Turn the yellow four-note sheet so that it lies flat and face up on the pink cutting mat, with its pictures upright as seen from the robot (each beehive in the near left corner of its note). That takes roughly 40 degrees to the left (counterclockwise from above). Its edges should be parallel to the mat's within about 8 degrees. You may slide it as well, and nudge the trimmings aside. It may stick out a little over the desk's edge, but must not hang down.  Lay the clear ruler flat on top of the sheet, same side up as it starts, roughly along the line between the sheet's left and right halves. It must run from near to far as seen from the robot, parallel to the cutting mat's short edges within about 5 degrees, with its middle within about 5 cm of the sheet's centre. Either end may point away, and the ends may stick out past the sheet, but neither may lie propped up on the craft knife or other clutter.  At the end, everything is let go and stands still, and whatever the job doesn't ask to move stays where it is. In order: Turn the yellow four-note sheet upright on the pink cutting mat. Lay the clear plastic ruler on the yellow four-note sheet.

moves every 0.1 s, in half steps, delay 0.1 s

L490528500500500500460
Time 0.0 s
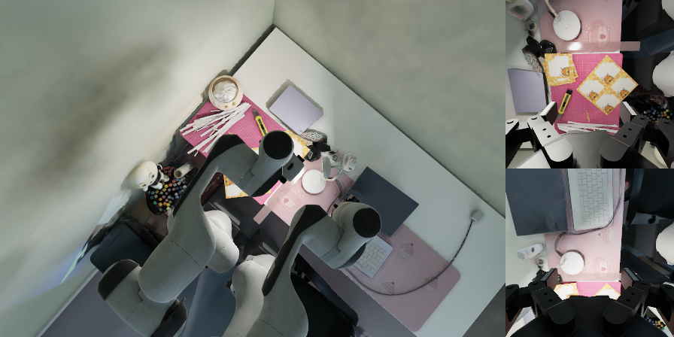C587 R572796229499600500434499425085e494710140 L521794273500600498433499426085e442710184

L480556500500500500460
L480556500500500500464
L473576501500500500473
L469586505502502502482
L464598506502502502491
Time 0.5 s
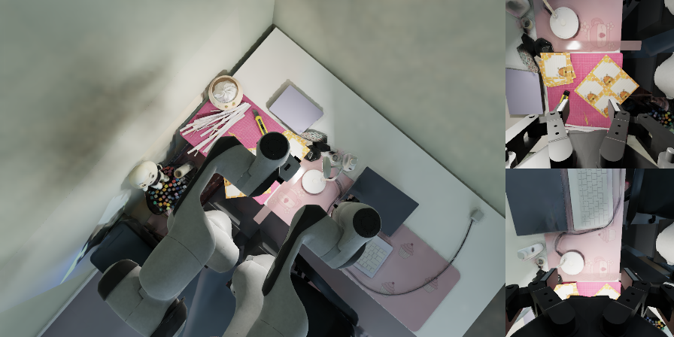C587 R572796229499600500434499425085e494710140 L518804273501600498433499425045e443710185

L469580505
L469584505
L468586506
L466598506
L471580505
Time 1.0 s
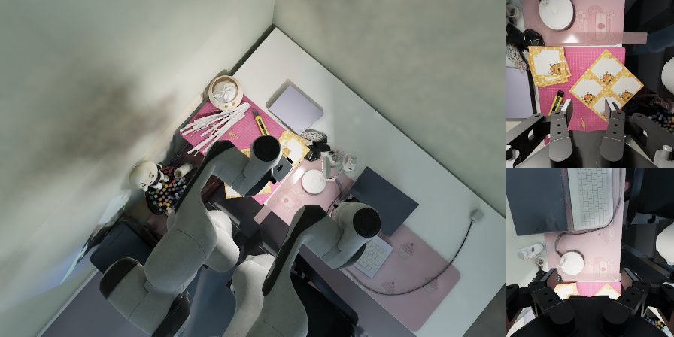C587 R572796229499600500434499425085e494710140 L514816274501600498433499425045e445709187

L471584503
L471588505
L469598505
L471580501
L471584501
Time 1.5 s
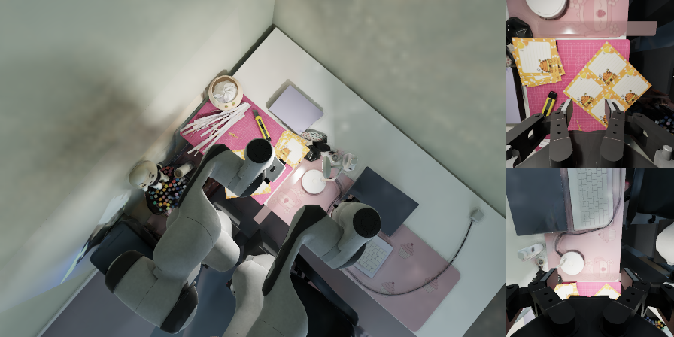C587 R572796229499600500434499425085e494710140 L510831274501600498434499425045e450706193

L473588503
L473600503
L475584502
L476588500
L479584502
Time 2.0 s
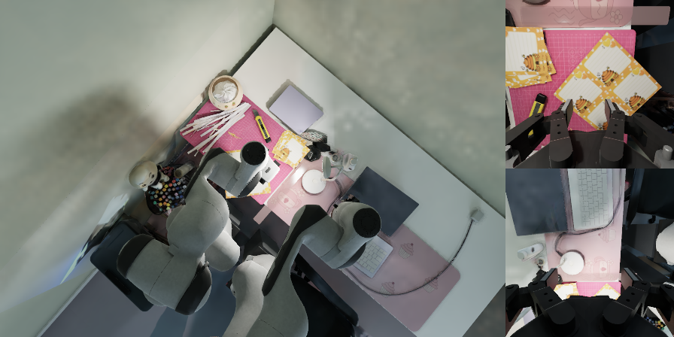C587 R572796229499600500434499425085e494710140 L507844274501600499434499425045e458703204

L479584502
L480580500499502504500
L482566499
L486556498
L490546500
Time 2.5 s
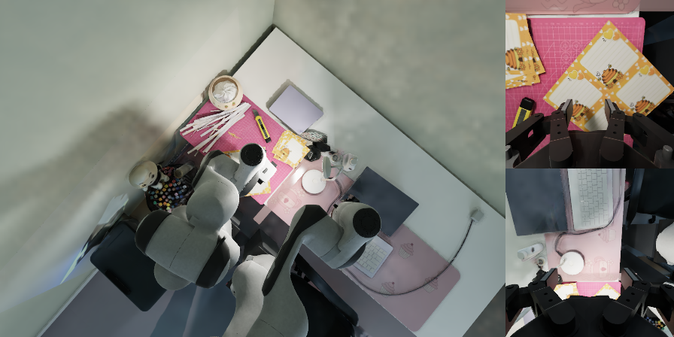C587 R572796229499600500434499425085e494710140 L505856274500600499434499425045e468702218

L492540501
L493536503
L495532503
L498532502
L498530502
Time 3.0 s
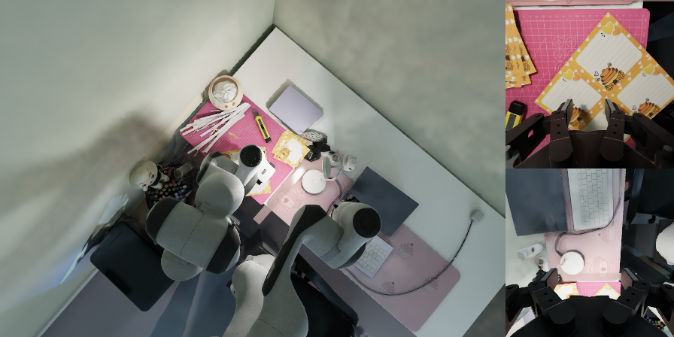C587 R572796229499600500434499425085e494710140 L504861274500600499433499425045e473703224

L500528502
L502522502
L502516502
L502512502
L502510500
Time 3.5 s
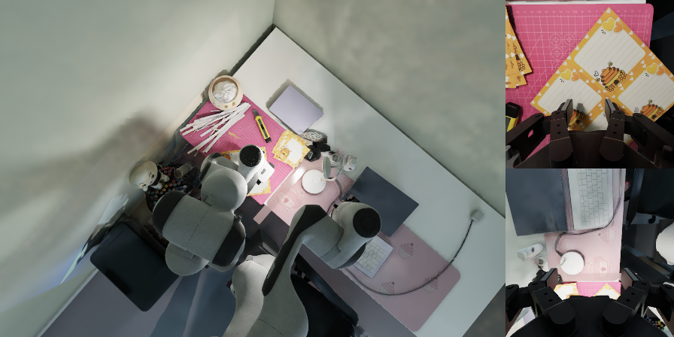C587 R572796229499600500434499425085e494710140 L504863274499600499433499426045e475704227

L502510500
L502508500
L502506500
hold
hold
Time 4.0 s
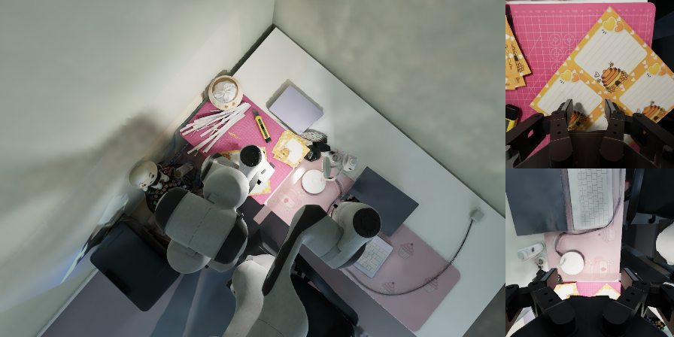C587 R572796229499600500434499425085e494710140 L504864274499600498433498426045e476704228

hold
hold
hold
L498512500
L498526500
L498536498
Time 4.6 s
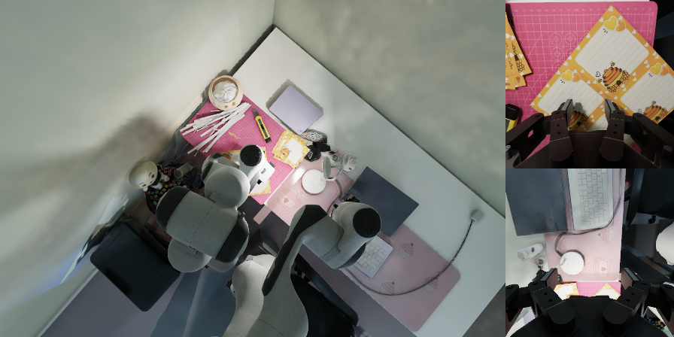C587 R572796229499600500434499425085e494710140 L504865275500600499433499425045e479705230

L501542494
L503536496
L500528500
L497522508500486502500
L494514511498474502500
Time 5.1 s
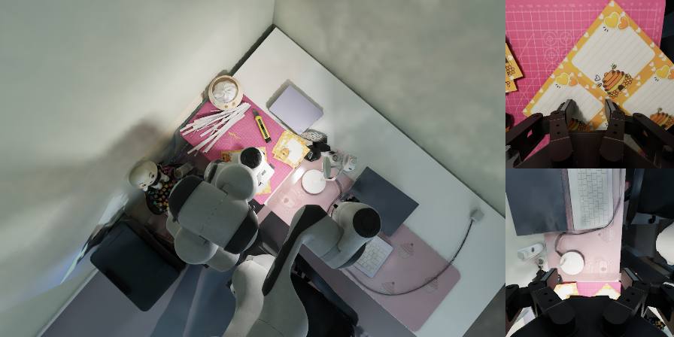C587 R572796229499600500434499425085e494710140 L504869274500600499435499424045e483707234

L492512513498462502500
L492512513498454502500
L490512510498452502500
L488514510497450504500
L488514508497450504500
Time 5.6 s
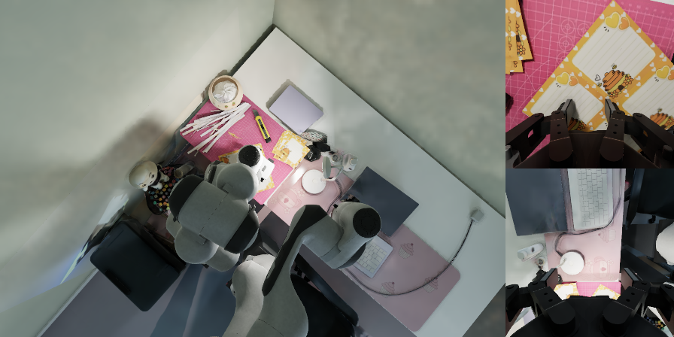C587 R572796229499600500434499425085e494710140 L503869276500600500456500410045e483707234

L489514506495450503500
L489514504496450501500
L487514502496450501500
L488514500496450501500
L488514500495450503500
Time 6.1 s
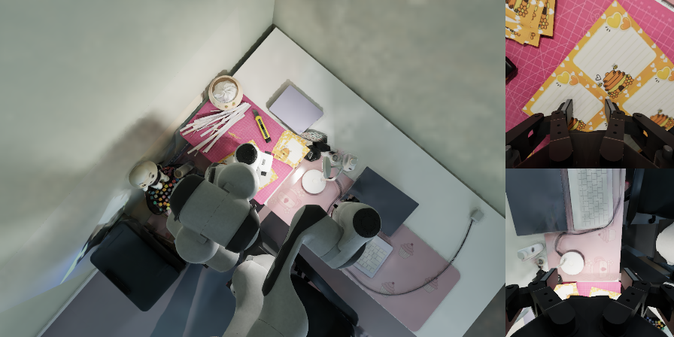C587 R572796229499600500434499425085e494710140 L501869278501600500482500402045e483707235

L488514498495450503500
L488514498495450503500
L491514496496464501500
L495516495496478501500
L497516493495486503500
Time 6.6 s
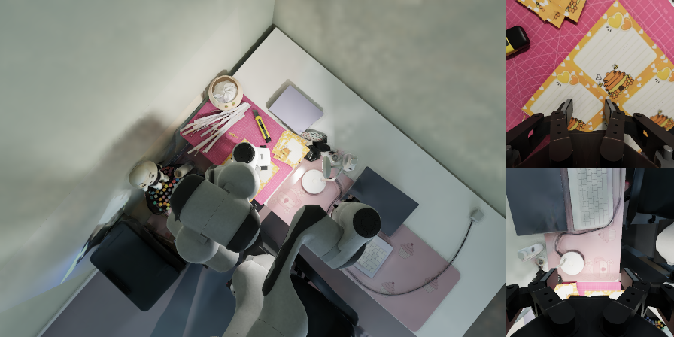C587 R572796229499600500434499425085e494710140 L499869278501600500506500400045e484708235

L497516493495492503500
L500500500500500500500
hold
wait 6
R505500495 L500476500
R510500492 L500450500
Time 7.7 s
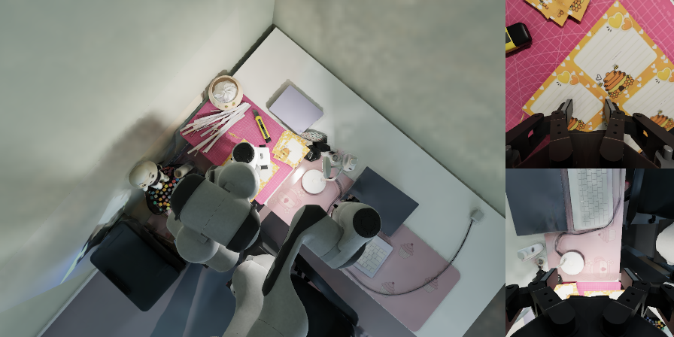C587 R572796229499600500434499425085e494710140 L499868280500600501505501400045e482707233

R519500483 L513444472495488505500e405468432
R529500475 L528442434490474510500e401468417
R536500468 L536446401487464518520e413470409
R539500466 L539450385486458522520
R534500471 L528460403490464521517
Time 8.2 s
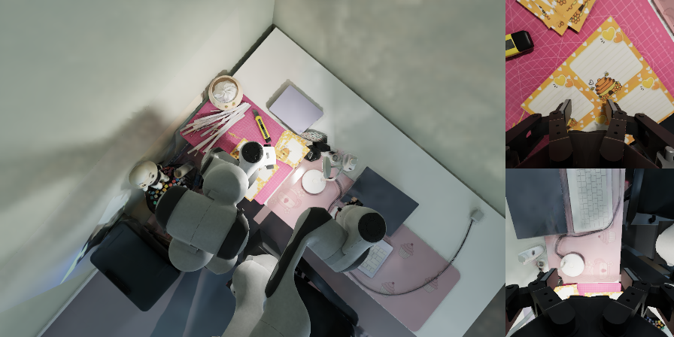C587 R575796225498600501433500426085e494710140 L505862271493600494520496402061e475704227

R526500478 L521468406492466521508
R524500482 L515476405490464523500
R521500485 L509480416492468521500
R517500487 L512482413490468523500
R514502490 L512484409489464525500
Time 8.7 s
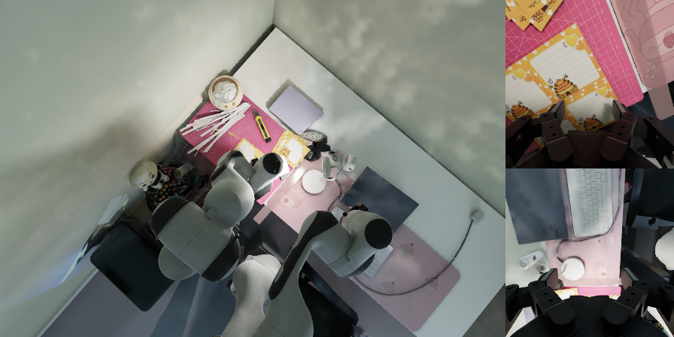C587 R578796224499600501433500426085e494710140 L509860257484598487537494407065e473703221

R512502492 L510484421490468521500
R512502492 L515486419492468523500
R512502492 L515488415489464525500
R509502494 L511490427492470523500
R507502497 L511496427492470523500
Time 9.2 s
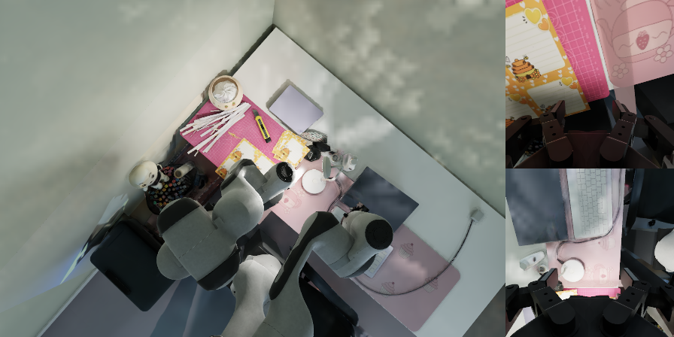C587 R578796223499600500434500425085e493710140 L513859242476594477555493417065e475703218

R504502499 L508500432492472523500
L505504436490474523500
L504504444492478521500
L500502464493484517500
L499504469495486515500
